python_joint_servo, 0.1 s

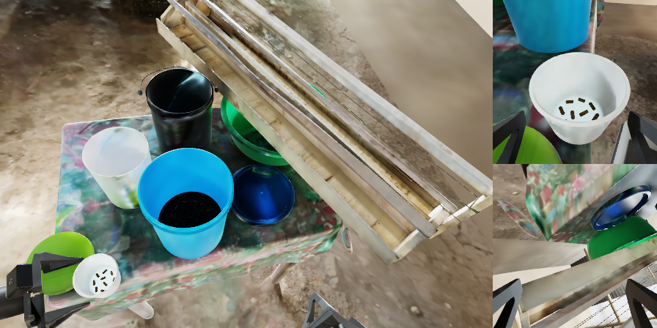R joints 47 69 127 -142 26 -39 -85, 323 -254 154, 78 2 -63, 31 86 41, 89. L joints 46 56 87 -144 72 37 -72, 355 232 47, 42 -84 -33, -89 -45 0, 89. Torso joints 360. Base. Camera 239 -44 711, 56 -5 -83, 6 -99 11
right.servo_j([0.828, 1.205, 2.211, -2.474, 0.460, -0.689, -1.479])
right.gripper.move(0.089)
left.servo_j([0.798, 0.969, 1.514, -2.521, 1.261, 0.643, -1.250])
left.gripper.move(0.089)
torso.move(0.360)
base.move(0.000, 0.000, 0.000)

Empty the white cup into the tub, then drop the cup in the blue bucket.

left.servo_j([0.782, 0.987, 1.458, -2.562, 1.270, 0.643, -1.170])
